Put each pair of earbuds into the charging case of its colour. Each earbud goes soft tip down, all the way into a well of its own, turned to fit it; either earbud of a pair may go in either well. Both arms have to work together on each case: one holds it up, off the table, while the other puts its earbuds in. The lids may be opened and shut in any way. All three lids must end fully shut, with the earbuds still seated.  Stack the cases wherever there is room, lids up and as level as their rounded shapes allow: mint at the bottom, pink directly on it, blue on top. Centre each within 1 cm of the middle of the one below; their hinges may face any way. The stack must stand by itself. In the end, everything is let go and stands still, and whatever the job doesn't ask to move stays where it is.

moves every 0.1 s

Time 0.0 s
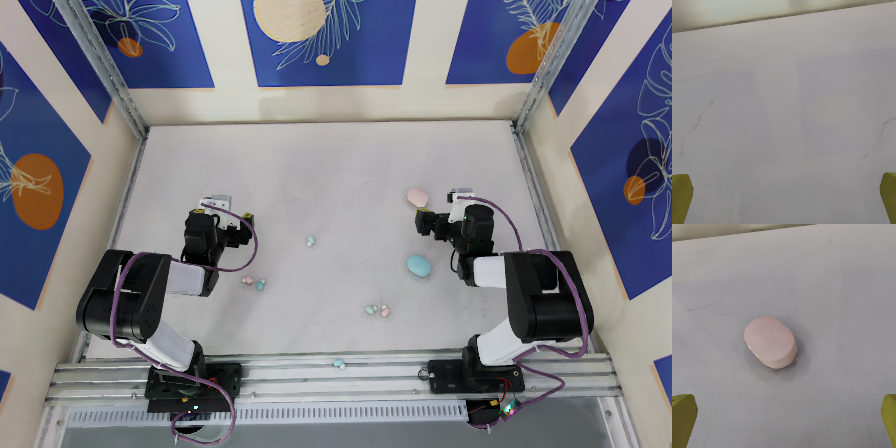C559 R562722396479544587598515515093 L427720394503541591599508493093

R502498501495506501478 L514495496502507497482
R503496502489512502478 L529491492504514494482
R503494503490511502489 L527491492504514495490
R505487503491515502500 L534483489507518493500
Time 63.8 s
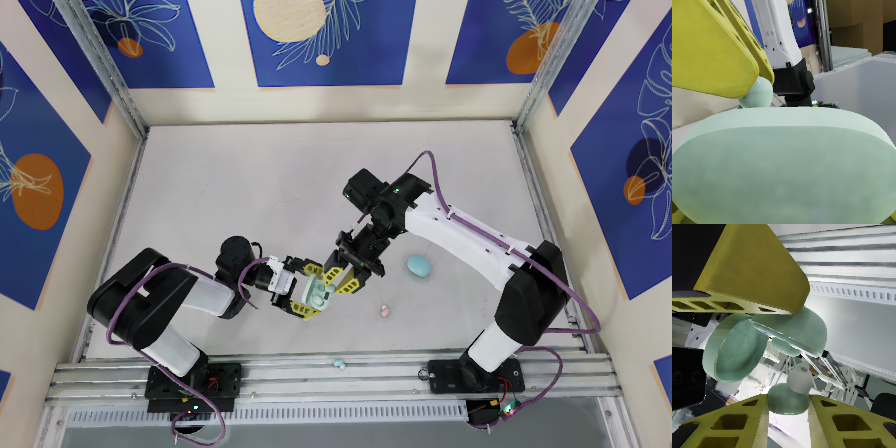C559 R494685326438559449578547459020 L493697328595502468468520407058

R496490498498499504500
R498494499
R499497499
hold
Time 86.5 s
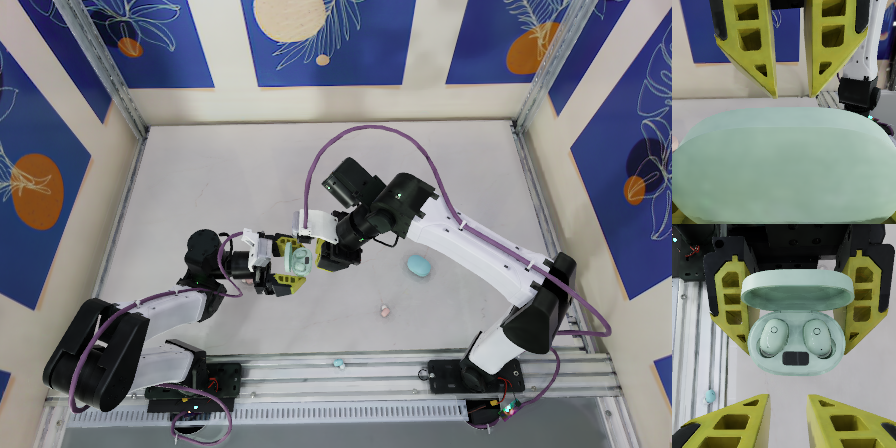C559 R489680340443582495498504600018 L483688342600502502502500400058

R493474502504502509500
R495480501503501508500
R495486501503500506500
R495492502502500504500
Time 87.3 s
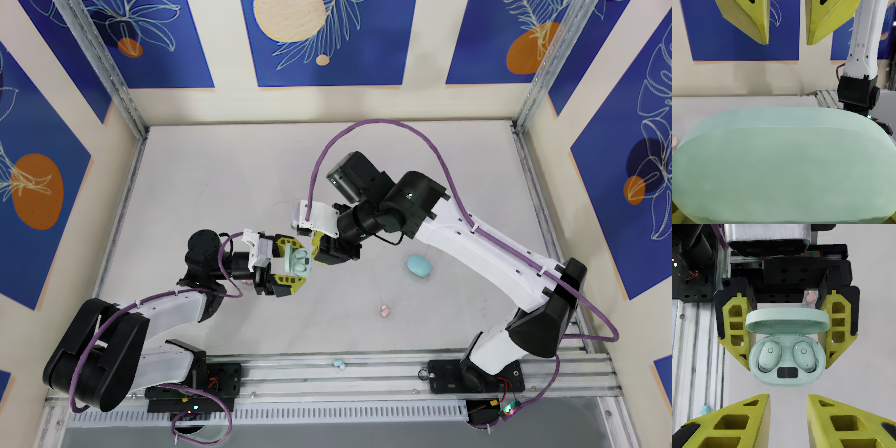C559 R487674341437577500499500600018 L483688342600503502502499400058

R500502499
R500502499
R500502499
R500502499
R500502499
R500502499
R500502499
R500502499
R500502499
R500502500
R500502500
R500502500
R485499500
R471495501
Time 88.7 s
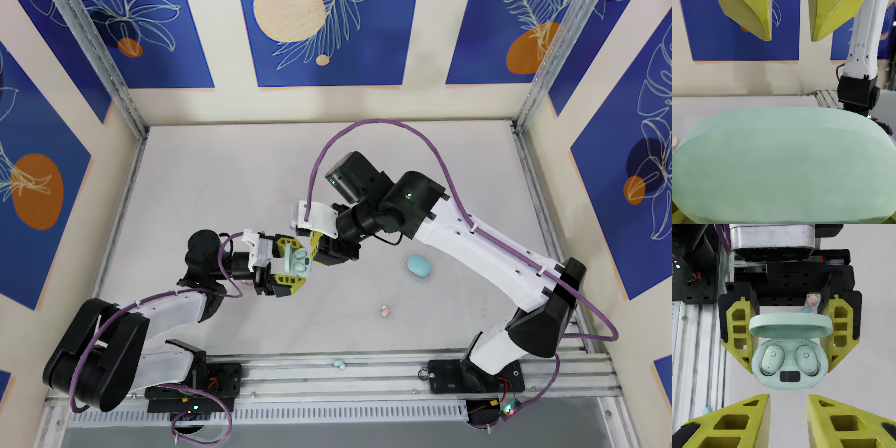C559 R485673340436577498498500600018 L483688341600503502502499400058

R464494503499501499500
R464501505498503498500
R468507506498504496500
R476512507499505496500
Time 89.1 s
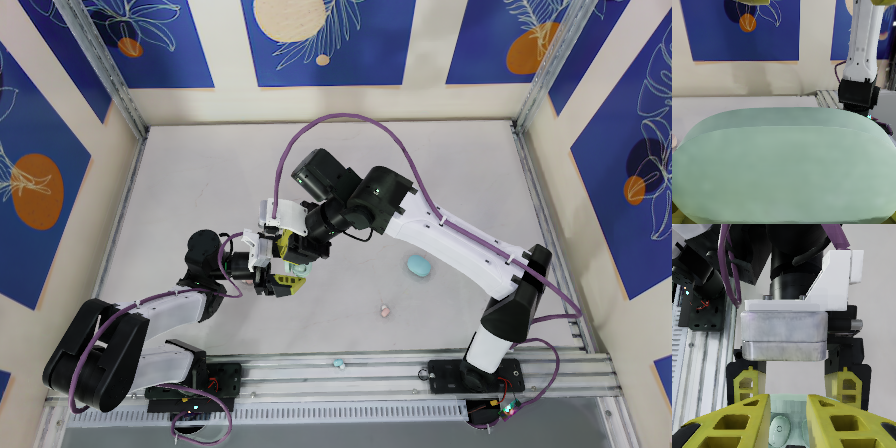C559 R472671339434575495495502600018 L483688341600503502502499400058

R483515507500505496500
R493518508500505496500
R494517509501505497500
R497520509502504497500
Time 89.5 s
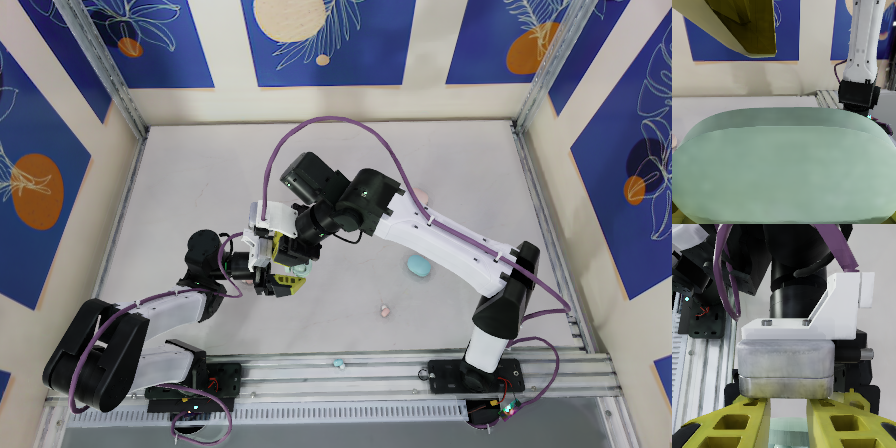C559 R469672339435575495496503600018 L483688341600503502502499400058

R499525509501504496500
R506523508501504496500
R510516508502504498500
R517510508502504499500
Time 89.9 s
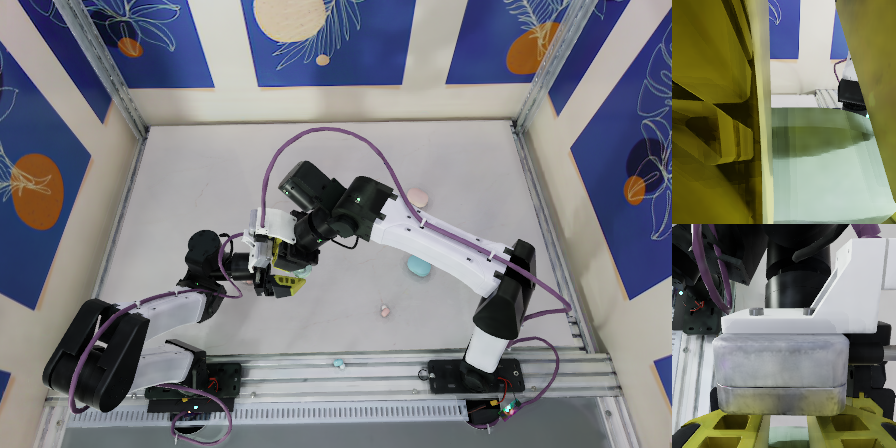C559 R469678339435576495496503600018 L483689341600503502502498400058

R525506507502503498500 L500497501
R531507505502503497500 L500496502
R532508505501503497500 L500496502
R528510503501501497500 L500496501
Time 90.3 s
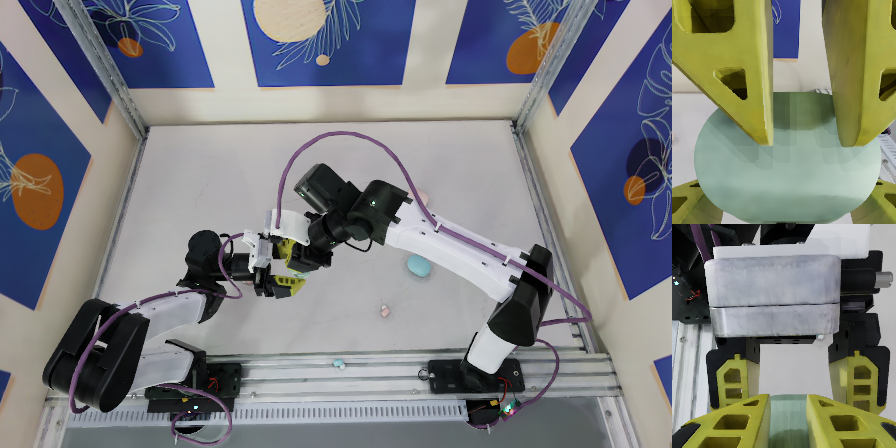C559 R476680340436577497499504600018 L483689341600503502502497400058

R521510503 L500496501
R515511502 L500496501
R511513502 L500496501
R507511503 L500496501
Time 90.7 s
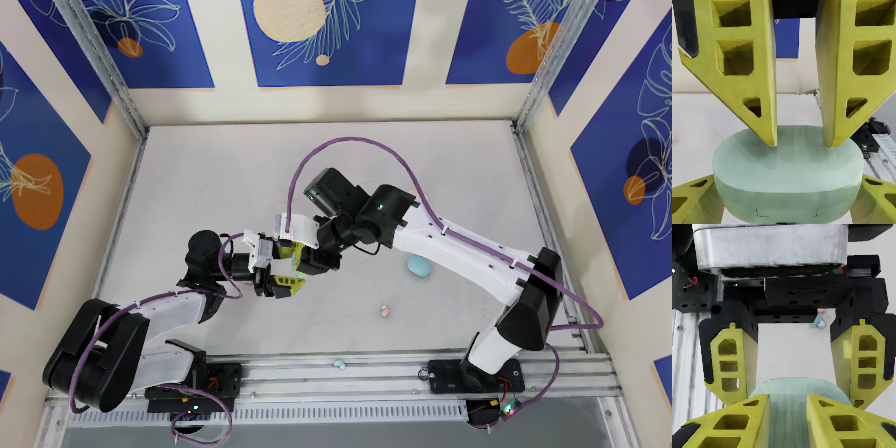C559 R479683340436577496498503600018 L483689341600503502502497400058

R507513503 L500496501
R507511503 L500496501
R507509503 L500496501
R508503503500501497500 L500496501
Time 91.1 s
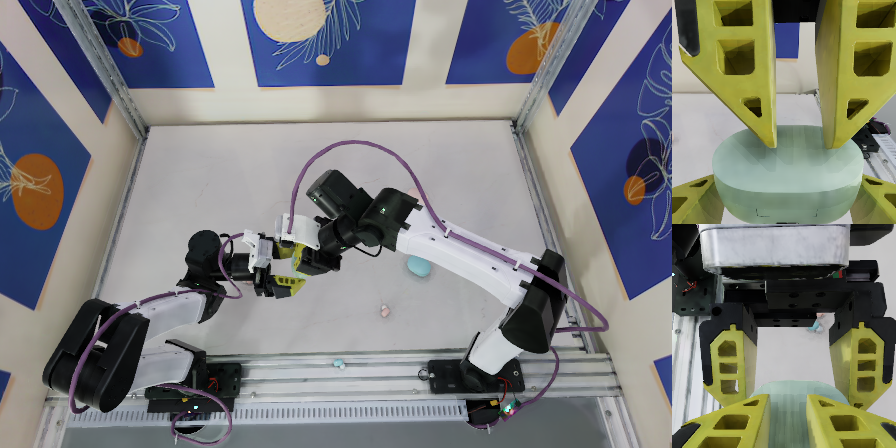C559 R478683340435576497498502600018 L483689341600503502502497400058

R508496503500501497500 L500496501
R508492503500501499540 L500496501
R508489503500501500540 L500497501
R509492503500501503540 L500502500
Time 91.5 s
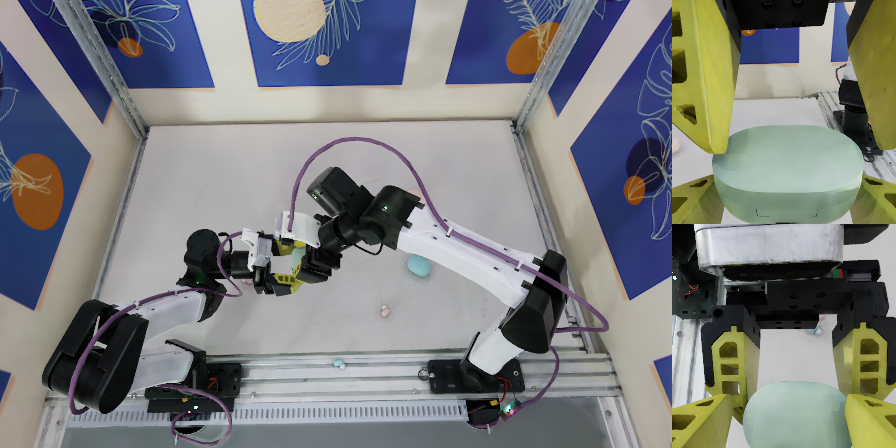C559 R478681340434575497498502600062 L483687342600502502502501400058

R510493503500501505527 L500505499
R510494502500501505517 L500505499
R508495501501501504500 L500505499
R504495502501501503500 L500505499
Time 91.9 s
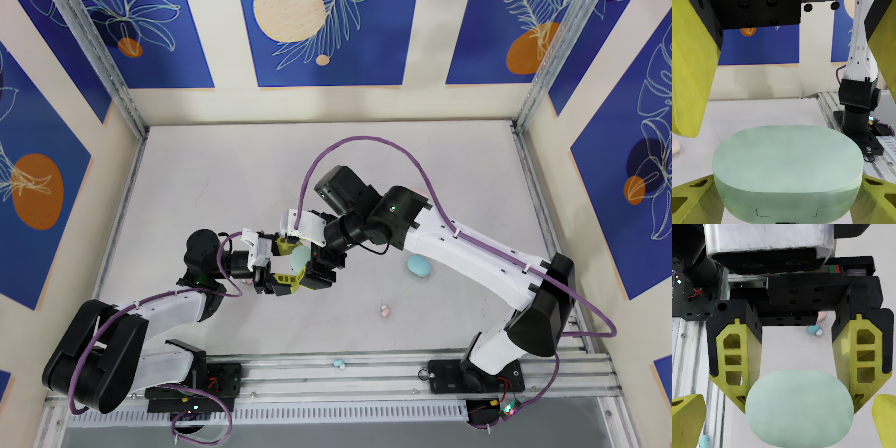C559 R480680340432573497498503600084 L483687342600502502502502400058

R504497503 L500505499
R504498503 L500505499
R505498503 L500505499
R504498503 L500505500
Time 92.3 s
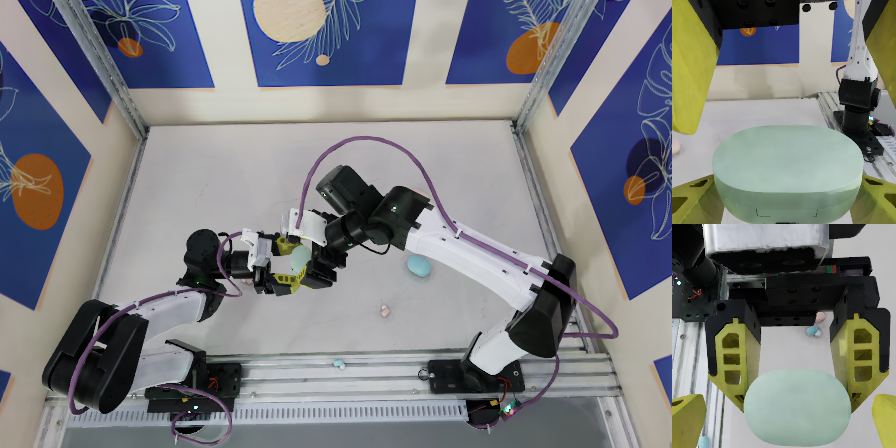C559 R480680340431572497499503600084 L483687342600502502502502400058

R503498502 L500505500
L500505499
L500505500
L500505500
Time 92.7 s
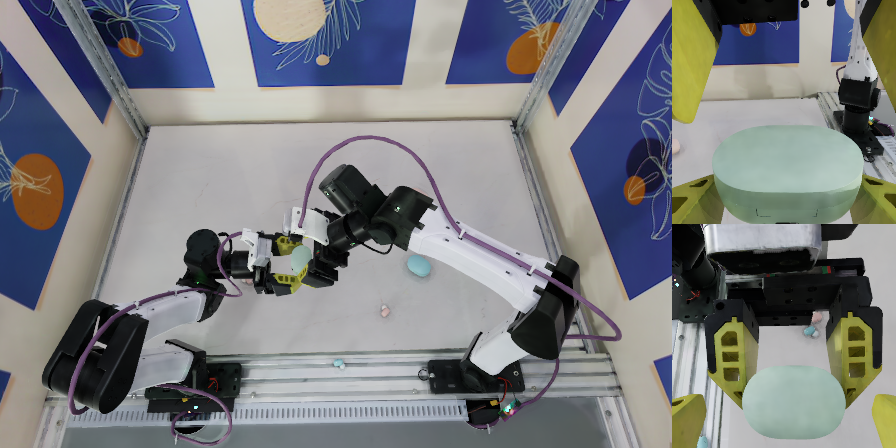C559 R481679340430572498499502600084 L483687342600502502502501400058

L500505500
L500504499
L500502499
hold
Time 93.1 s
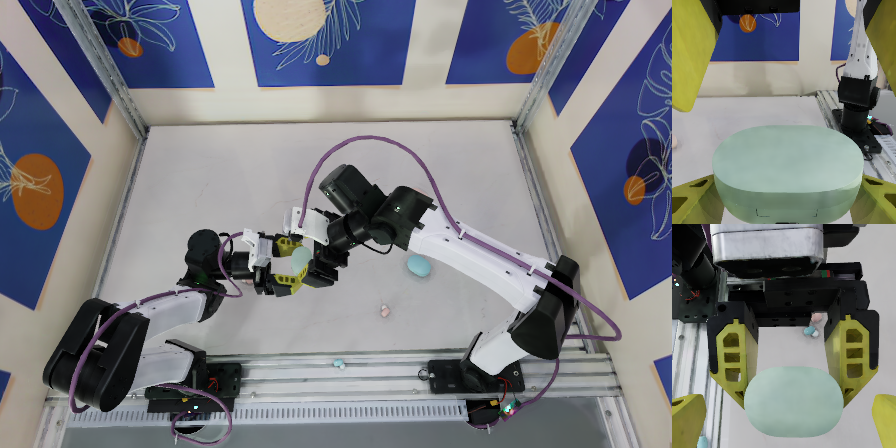C559 R481679340430572498499502600084 L483688342600503502502499400058

hold
hold
hold
R498506500
R497510501
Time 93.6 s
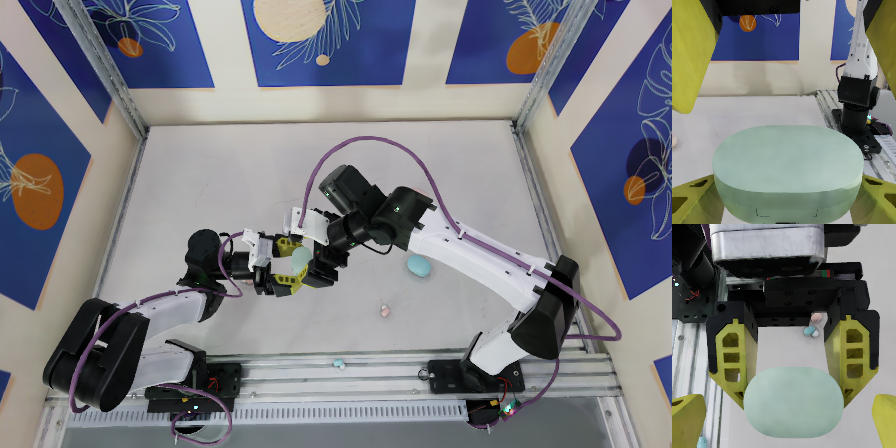C559 R481680340431572498499502600084 L483688342600503502502499400058

R496512501499500500500
R496507501
R495505502
R495506502
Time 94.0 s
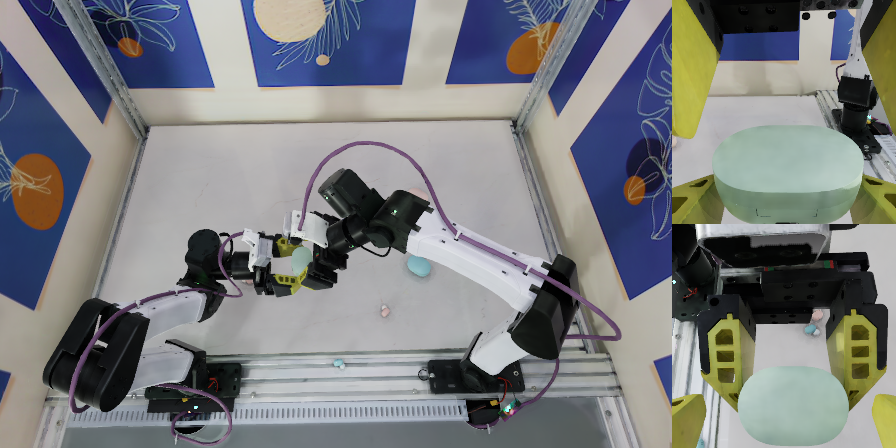C559 R480682341430572498499502600084 L483688342600503502502499400058

R495510502499500501500
R496512501
R496510502
R496505502
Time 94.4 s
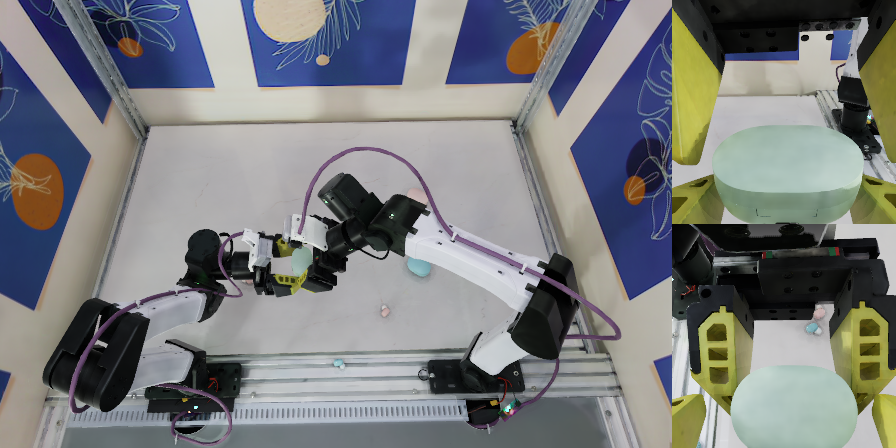C559 R480685341430572497499503600084 L483688342600503502502499400058

R496502502
R497502501
R498503501
R498503500
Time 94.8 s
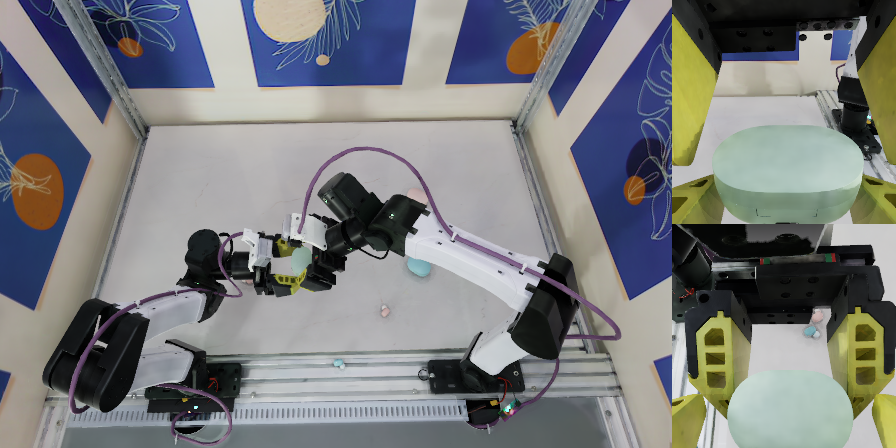C559 R480685341429571498499502600084 L483688342600503502502499400058

R498503500
R498504501
R498504501
R498504500
R499504500
R499504500
R499504500
